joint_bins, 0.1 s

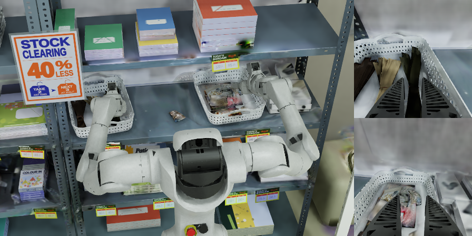R joints -52 -41 -10 -92 48 -58 -5, 542 -344 107, 84 9 -53, 11 -99 0, 67. L joints 49 19 16 -86 -46 61 28, 554 218 32, 79 -1 -62, -2 -100 0, 44. Base. Camera -1324 209 1451, 77 -11 -62, -14 -99 0

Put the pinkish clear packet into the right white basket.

128 128 128 127 128 127 127 145 127 128 128 128 128 130 128 97 128 128 128
